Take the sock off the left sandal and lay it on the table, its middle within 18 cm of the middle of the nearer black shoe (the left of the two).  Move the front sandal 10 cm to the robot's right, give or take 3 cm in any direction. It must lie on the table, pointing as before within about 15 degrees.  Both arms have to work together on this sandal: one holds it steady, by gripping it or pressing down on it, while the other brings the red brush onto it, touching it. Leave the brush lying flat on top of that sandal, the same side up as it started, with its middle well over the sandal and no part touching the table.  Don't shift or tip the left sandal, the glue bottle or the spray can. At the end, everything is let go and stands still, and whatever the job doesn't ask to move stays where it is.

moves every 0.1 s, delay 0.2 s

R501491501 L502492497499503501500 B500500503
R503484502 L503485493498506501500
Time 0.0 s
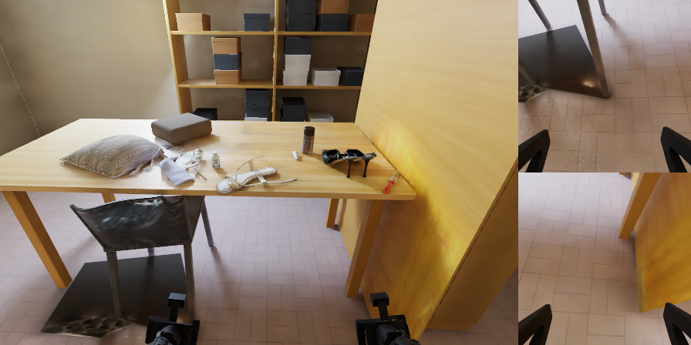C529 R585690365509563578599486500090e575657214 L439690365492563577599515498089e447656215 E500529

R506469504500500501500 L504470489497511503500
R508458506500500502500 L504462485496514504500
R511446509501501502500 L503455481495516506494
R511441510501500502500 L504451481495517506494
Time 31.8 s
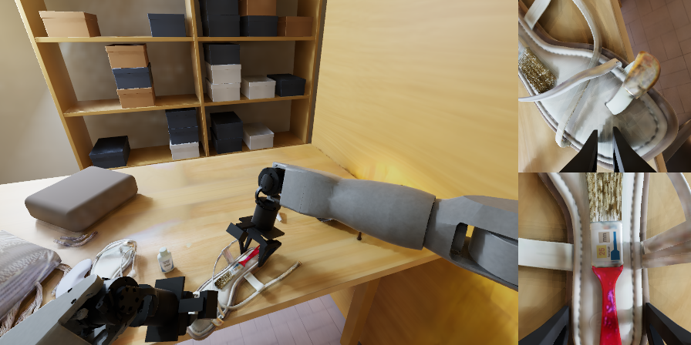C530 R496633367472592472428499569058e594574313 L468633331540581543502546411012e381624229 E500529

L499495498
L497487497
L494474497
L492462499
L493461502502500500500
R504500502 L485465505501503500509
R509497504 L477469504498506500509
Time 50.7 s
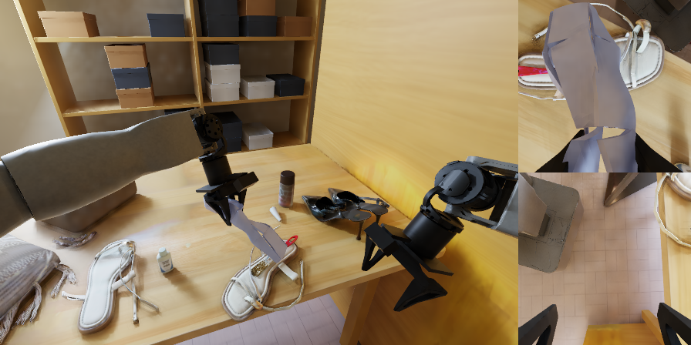C530 R553603323455589488472499596080e662562262 L489601367528591470429499429033e402555301 E500529

L533501511
L537501514501502499490
L531501507
L531503507
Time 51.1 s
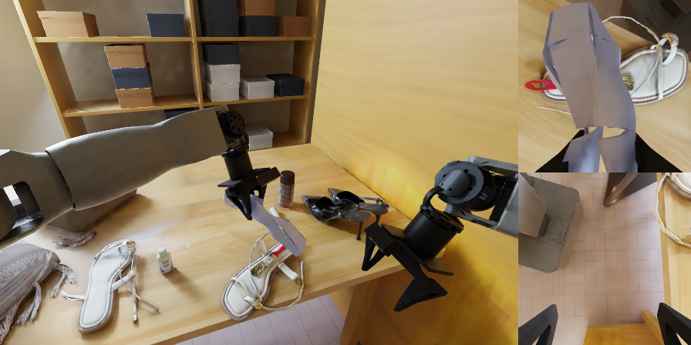C530 R553603323455589488472499596080e662562262 L500600371528591470428499430033e412555307 E500529

L532505511500502500490
L536505515
L542506511500503499490
L542508510500504499490
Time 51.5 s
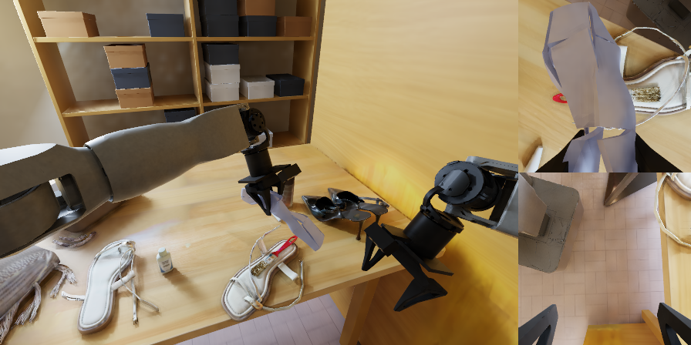C530 R553603323455589488472499596080e662562262 L512600375528591470427499431033e423555312 E500529

L537508511500503500490
L532508510
L528506509500502500490
L523506507
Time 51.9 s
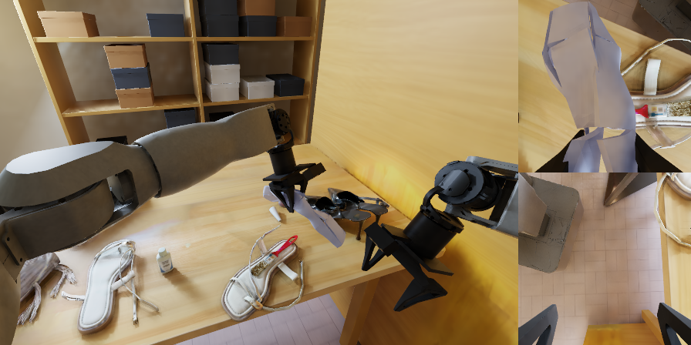C530 R553603323455589488472499596080e662562262 L526602379527591469425500434033e438556316 E500529

L519507506
L515506504500502499490
L509504503
L507504502
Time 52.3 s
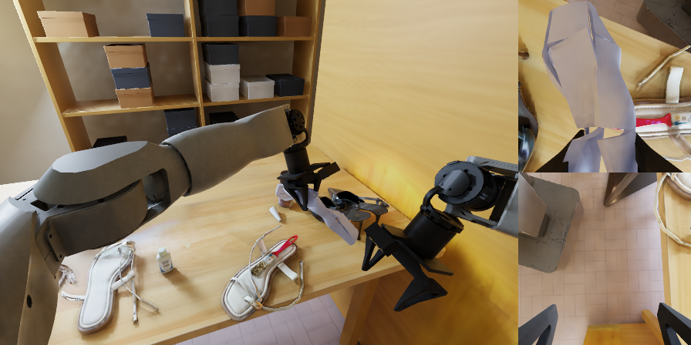C530 R553603323455589488472499596080e662562262 L534603382527591468424500435033e448556318 E500529

L507504502
L508504503
L509504502
L510504502
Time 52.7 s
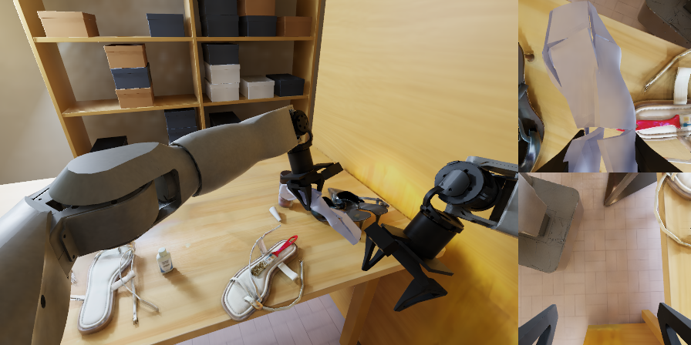C530 R553603323455589488472499596080e662562262 L536604383527591468423500436033e451557319 E500529

L509504502
L505504501
L502503500
L501503500
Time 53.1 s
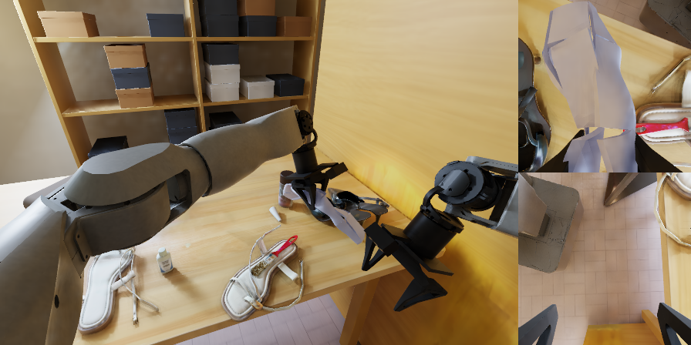C530 R553603323455589488472499596080e662562262 L539604384526591468423500436033e455557319 E500529

L501503500
L500503500
L500502500
hold
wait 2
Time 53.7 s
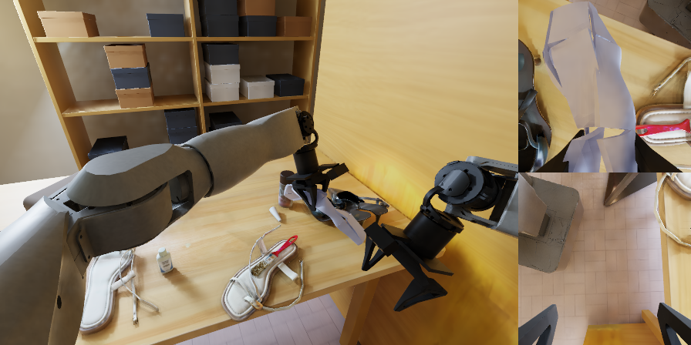C530 R553603323455589488472499596080e662562262 L539605384526591468423500436033e456558319 E500529

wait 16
L502511501500502500490
L503521502
L506532502500502501490
L508540502499503501490
L508539502
L508535501
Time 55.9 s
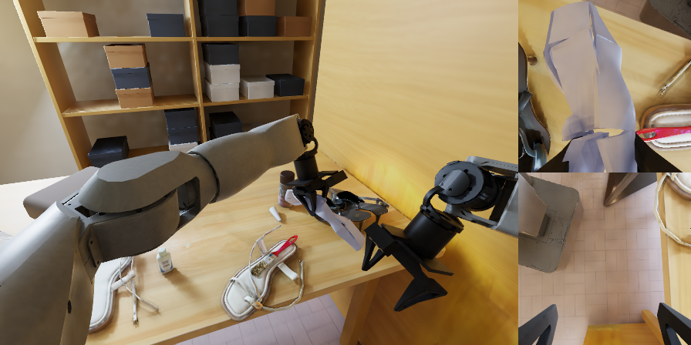C530 R553603323455589488472499596080e662562262 L540612385526591467421500438033e458561319 E500529

L506528501
L505524503501501500490
L504522503
L503523501
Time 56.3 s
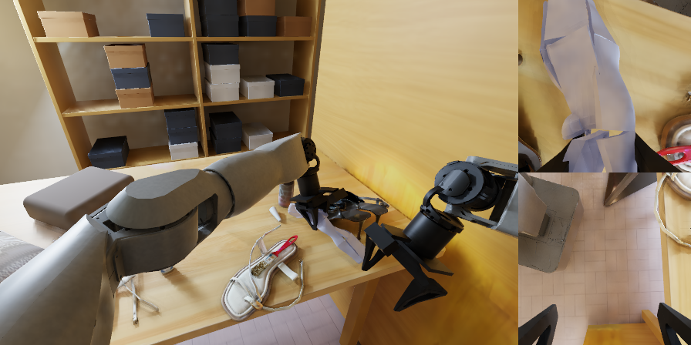C530 R553603323455589488472499596080e662562262 L543623386526590466420500440033e464567318 E500529

L502517499500500502540
L499511498500500502540e504511498
L499505499500500501539e502508499
L500503499499500500519
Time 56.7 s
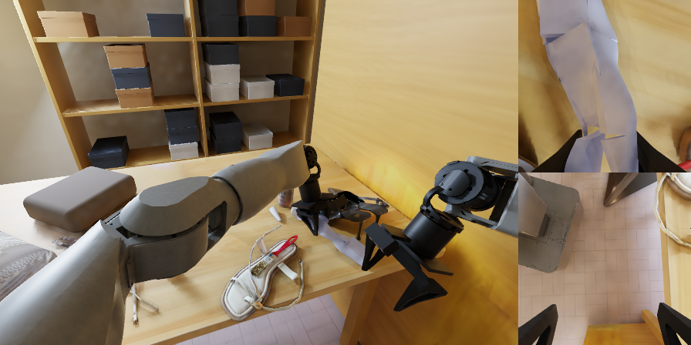C530 R553603323455589488472499596080e662562262 L544629387525591467420501440047e467570318 E500529

L498503500
L499502500
hold
hold
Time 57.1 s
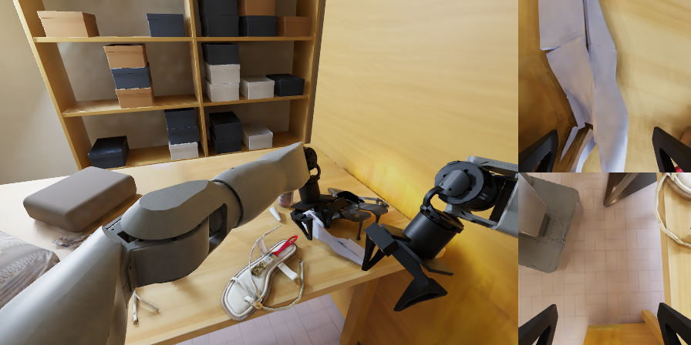C530 R553603323455589488472499596080e662562262 L544629387525591467420500440076e467572317 E500529

hold
hold
L500492500
L499483499
L498465500
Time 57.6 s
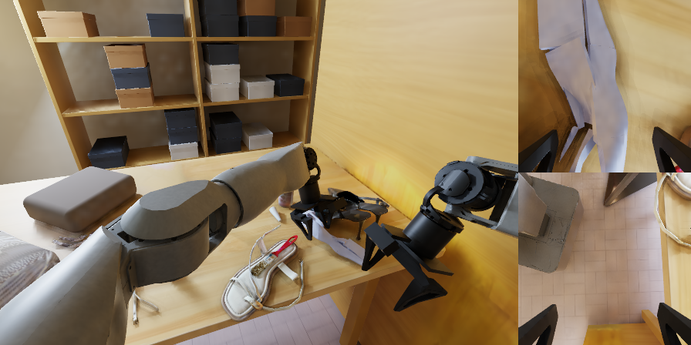C530 R553603323455589488472499596080e662562262 L544629387524591466420499440076e467571317 E500529

L496450501
L486443496501496499500
L478444488501493499500
L468465481501490500500
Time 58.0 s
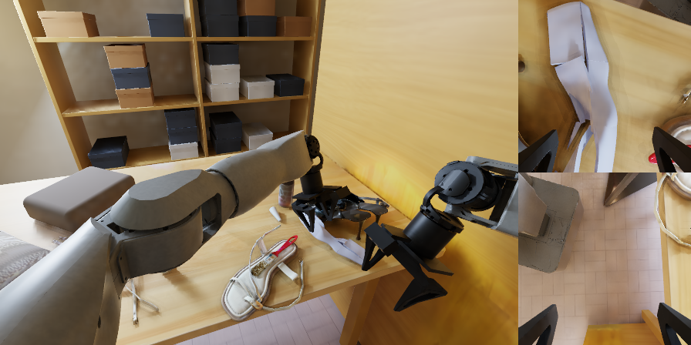C530 R553603323455589488472499596080e662562262 L544617384524591465420498440076e463566318 E500529

L463482480501489500500
L463493477500489499500e435491490
L473498483499492500500e455493492
L473498483500492500500
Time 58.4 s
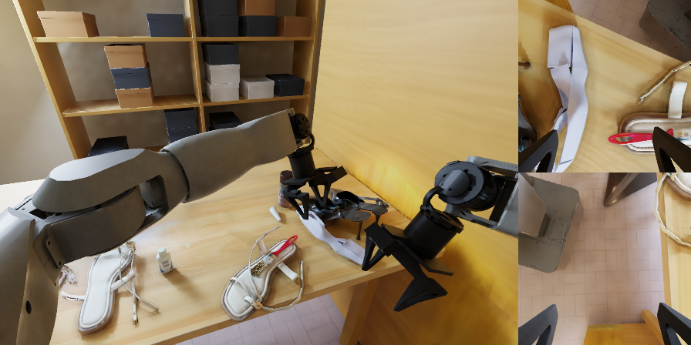C530 R553603323455589488472499596080e662562262 L535604377529591469427500431076e444559317 E500529

L475494481501491499500
L470494475500491499500
L475497486500493499500
L475498487500492500500
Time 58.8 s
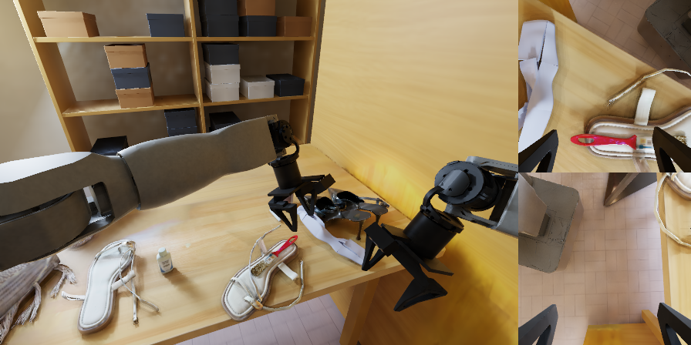C530 R553603323455589488472499596080e662562262 L526604368532590471435499424076e427558313 E500529

L476497481500490499500
L472496472500491499500
L476497485501493499500
L475499486500492500500
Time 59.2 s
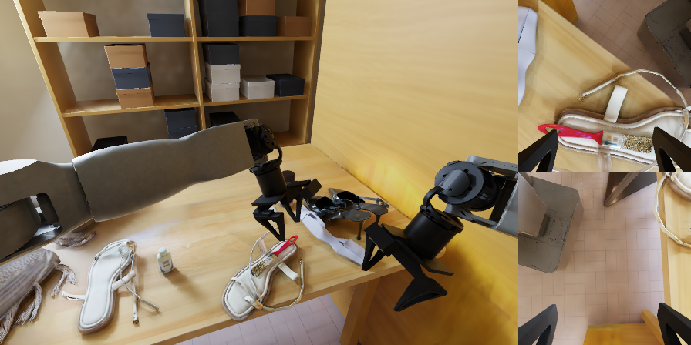C530 R553603323455589488472499596080e662562262 L518604360536590474444499417076e413558308 E500529

L476498481500490499500
L472497472499490499500
L476498485500493499500
L476499486500492499500e473508479
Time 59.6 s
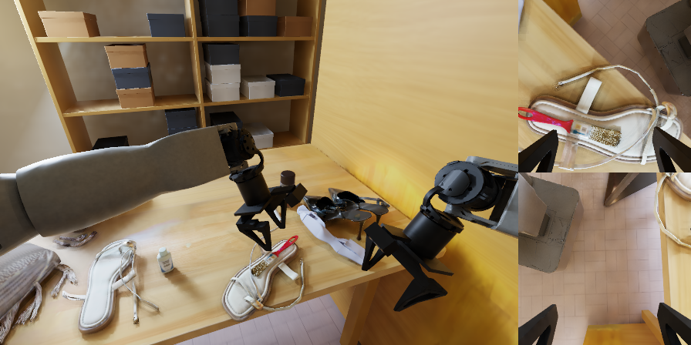C530 R553603323455589488472499596080e662562262 L509602353539589479454499411076e401558301 E500529

L477499480500491499500e471510475
L471501472500490500500
L476504483500492500500
L479502486500493500500
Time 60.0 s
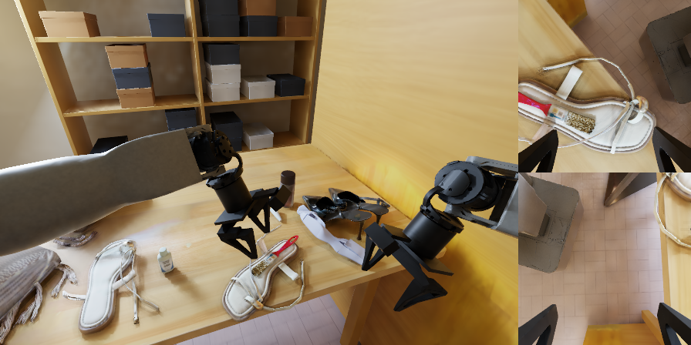C530 R553603323455589488472499596080e662562262 L501600345543589484464500407076e390560292 E500529

L483500487500494499500
L484499484499495499500
L484500489500494499500
L487501491500495500500
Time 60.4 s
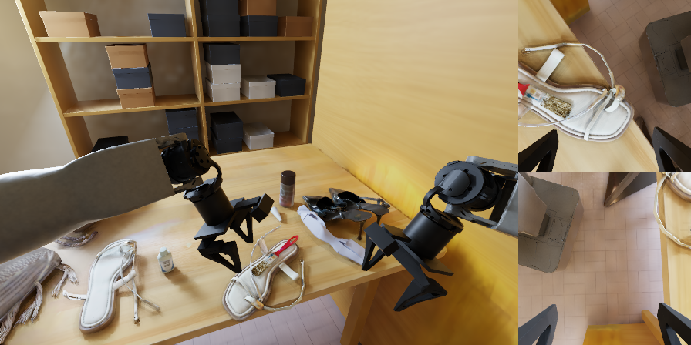C530 R553603323455589488472499596080e662562262 L493600339544589487472500404076e381561284 E500529

L492501493
L494501495500498500500
L494501495
L493501494500497500500
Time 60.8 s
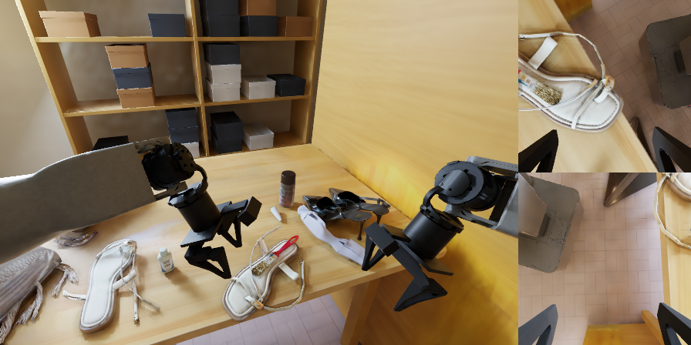C530 R553603323455589488472499596080e662562262 L489600336545589489477500403076e377561278 E500529

L492501496500497500500
L493501495500497499500
L495501496
L496501497
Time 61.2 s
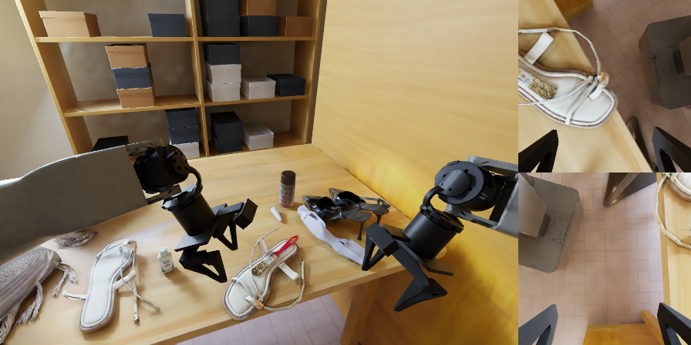C530 R553603323455589488472499596080e662562262 L487600334545589491479500402076e375561276 E500529

L498502500
hold
hold
hold
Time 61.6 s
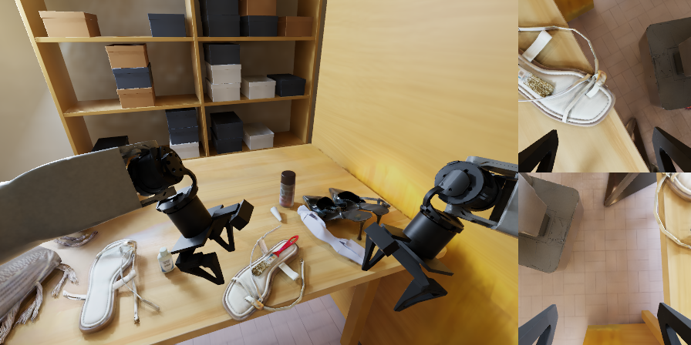C530 R553603323455589488472499596080e662562262 L486600333546588491480500402076e374561274 E500529

hold
hold
hold
hold
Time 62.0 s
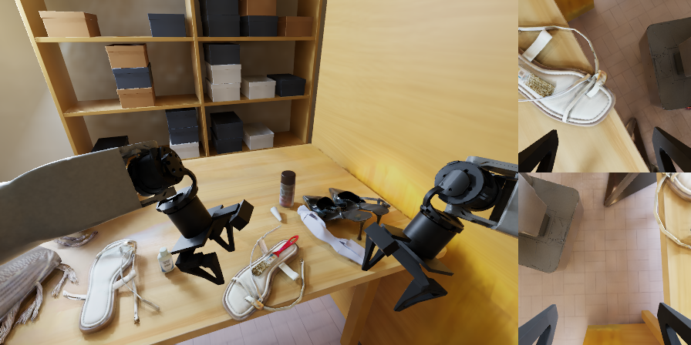C530 R553603323455589488472499596080e662562262 L486600333546588491481500402076e374561274 E500529

hold
hold
hold
hold
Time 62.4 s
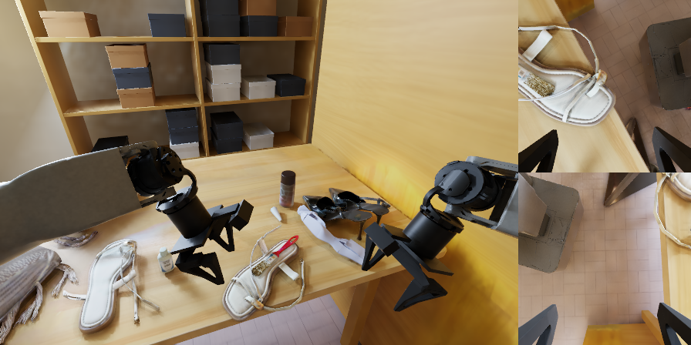C530 R553603323455589488472499596080e662562262 L486600333546588491481500402076e374561274 E500529

hold
hold
hold
hold
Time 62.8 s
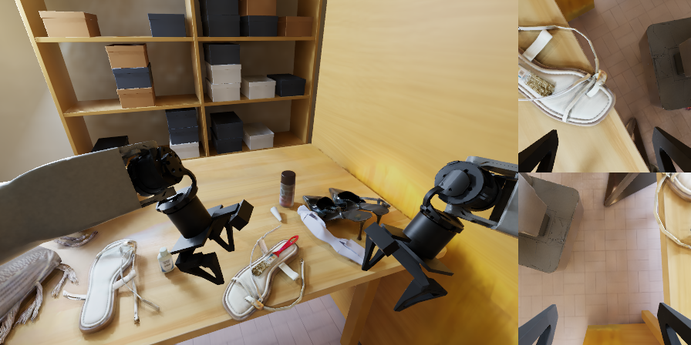C530 R553603323455589488472499596080e662562262 L486600333546588491481500402076e374561274 E500529

done
